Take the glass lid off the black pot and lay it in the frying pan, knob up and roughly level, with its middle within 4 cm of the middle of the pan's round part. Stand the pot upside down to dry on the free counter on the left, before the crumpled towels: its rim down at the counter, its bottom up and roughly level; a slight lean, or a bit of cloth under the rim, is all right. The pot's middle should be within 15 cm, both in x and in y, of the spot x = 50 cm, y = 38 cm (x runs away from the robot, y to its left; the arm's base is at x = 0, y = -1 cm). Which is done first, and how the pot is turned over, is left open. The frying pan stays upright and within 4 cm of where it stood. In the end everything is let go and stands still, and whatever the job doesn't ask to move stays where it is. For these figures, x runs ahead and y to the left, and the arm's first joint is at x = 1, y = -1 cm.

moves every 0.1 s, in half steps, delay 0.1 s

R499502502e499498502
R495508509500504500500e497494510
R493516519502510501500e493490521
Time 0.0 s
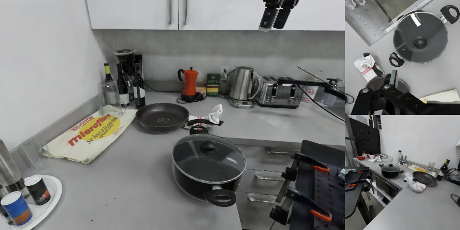C527 R553502349492598516431506428088e667439285

R486528531504518502500e490482537
R479542541504524502500e483476554
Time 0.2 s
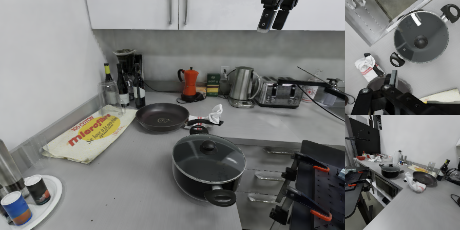C527 R553503351493598517428507430088e666438286

R472556546504528502500e476470569
R465570550505532503500e466468579
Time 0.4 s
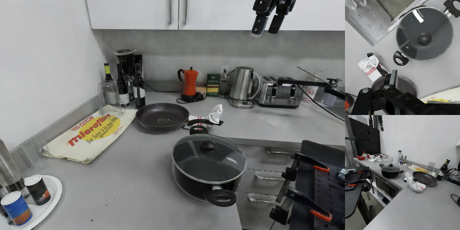C527 R552505353493598518425507434088e665437289

R461582550505536503500e458466586
R455594547507538504500e448468588
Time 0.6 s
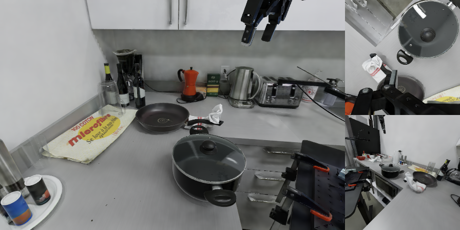C527 R549512358494598521419507442088e662435296

R454604541507538504500e436470588
R452614536509536505500e426472586
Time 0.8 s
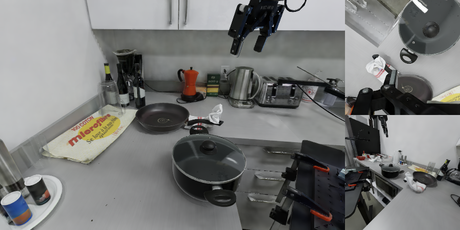C527 R547517361495597523415508448088e660433300

R452620527511536506500e417478581
R454626519511534506500e412482574
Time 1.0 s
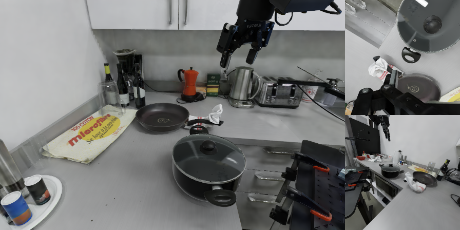C527 R543528364496596527409508459088e653430308

R457628509510532507500e407486567
R463628501510530507500e403492556
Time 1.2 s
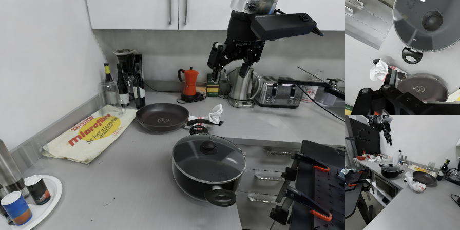C527 R539537365497595530406507466088e647429313

R470624493510526507500e404496547
R477620488509524509500e406500537
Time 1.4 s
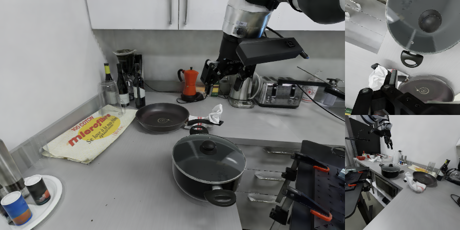C527 R537547365497595532404506473088e640429317

R484612483507522508500e409504527
R490604481506518510500e417506518
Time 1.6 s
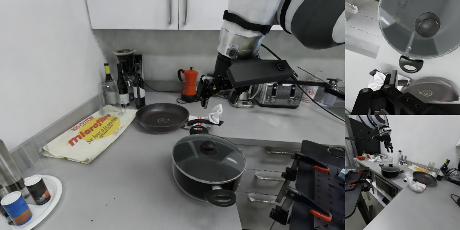C527 R536553364497594534403505477088e635429318

R495592479504516509500e425508510
R500580482503514508500e435510507
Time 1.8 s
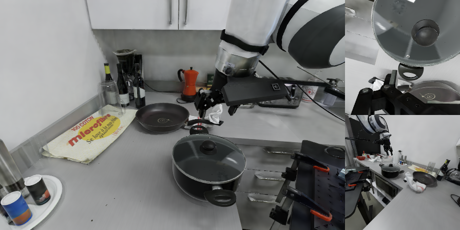C527 R535563362496593536402503482088e627429320

R504564484503512506500e446508504
R504548488502508505500e459508501
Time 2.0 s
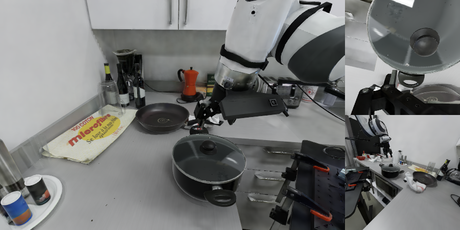C527 R535569360496593536401502485088e623430320

R503532490503506504500e474506502
R502516496e487502502
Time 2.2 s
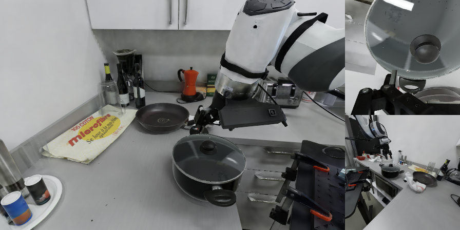C527 R536572359496593537401501486088e620431320

R501506498
hold
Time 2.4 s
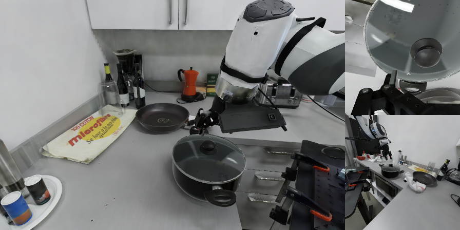C527 R536573359496593537401501487088e619431320

hold
hold
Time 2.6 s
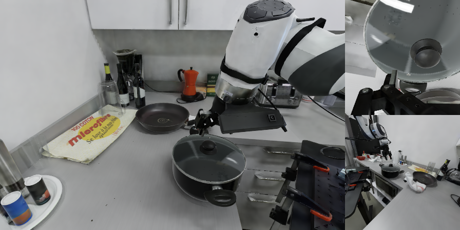C527 R536573359496593537401501487088e619431320

hold
hold
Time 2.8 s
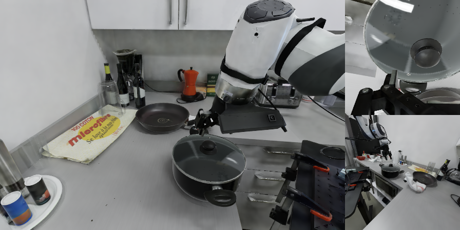C527 R536573359496593537401501487088e619431320

hold
hold
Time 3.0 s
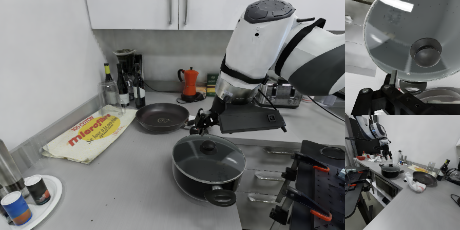C527 R536573359496593538401500488088e619431320

hold
R498512504500500500495
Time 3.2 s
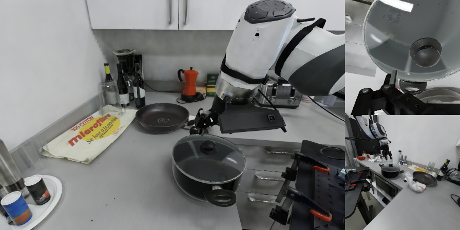C527 R536573359496593538401500488088e619431320

R496524507500500500495
R493548514498500499486
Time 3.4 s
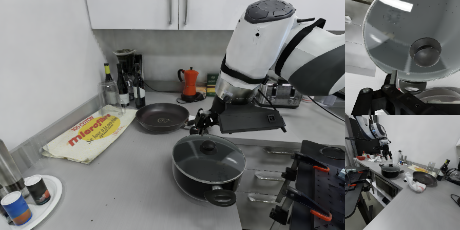C527 R535573359495593538401500488083e618431320

R491568522498500499490
R490572528501500498485
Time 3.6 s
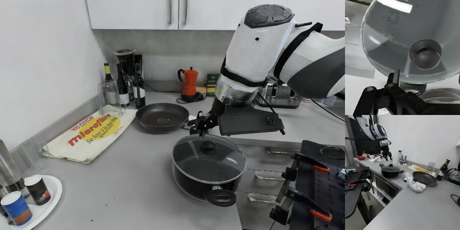C527 R536577360495593536401499487073e615432320

R487570534501500498494
R486554531503500499492
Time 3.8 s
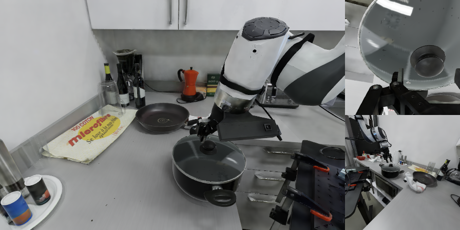C527 R536580360495593536401499487069e611433320

R486540527
R489524521
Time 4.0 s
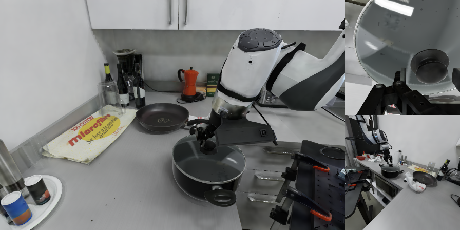C527 R535584362495593536401500487065e606435320

R489512517
R490506515
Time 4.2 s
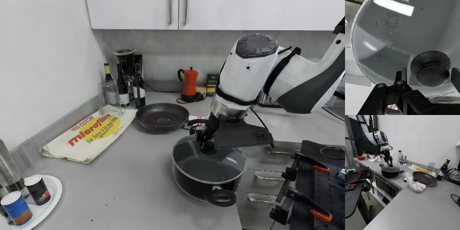C527 R535586363495593537401500487064e604436320

R493504514
R494504512
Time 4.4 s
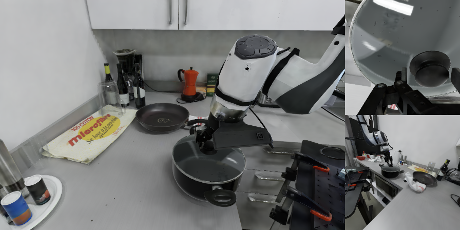C527 R535586363495593537401500487064e603436320

R494504511
R495504509
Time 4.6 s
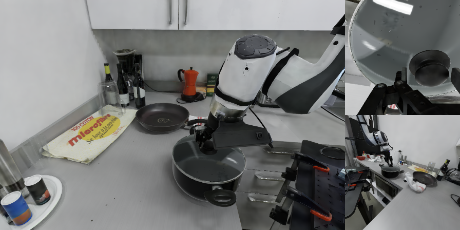C527 R534586364495593537401500487064e603436320

R497504505
R497502501
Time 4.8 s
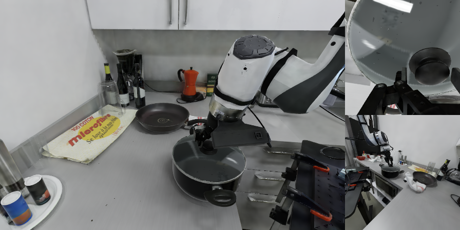C527 R534586364495593537401500488064e602436320

hold
hold
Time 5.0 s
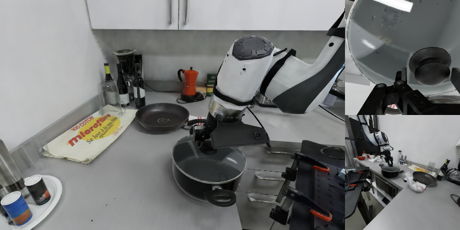C527 R534587365495593537401500487064e602437320

hold
hold
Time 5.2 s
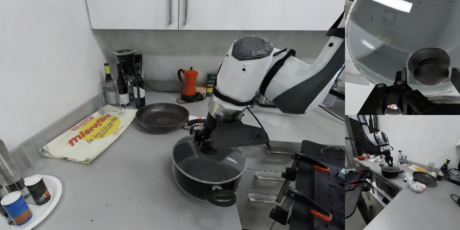C527 R534587364495593537401500487064e602437320

hold
hold
R502500501500502500460
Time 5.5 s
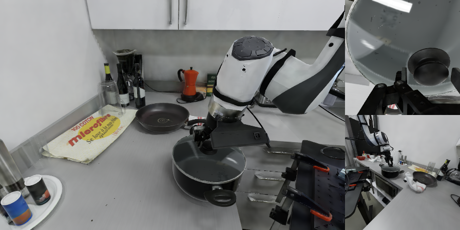C527 R534587364495593537401500487064e602437320

R502500501500502500460
R502500501500500500460
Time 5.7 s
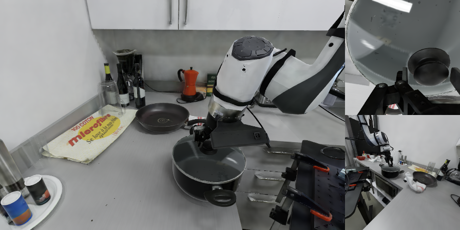C527 R534587364495593537401500487057e602437320

R501500498501500498460
R504500500499500497460
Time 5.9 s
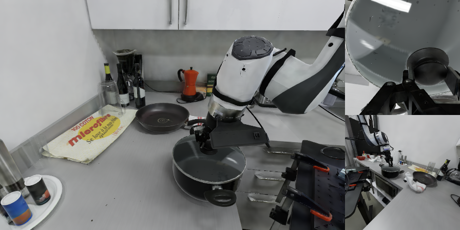C527 R533587364495593537401499487047e602437320

R504500500499500497460
R504500500499500497460
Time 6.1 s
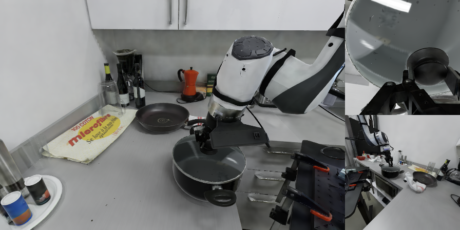C527 R533587364495593537401499487047e602437320

hold
hold
hold
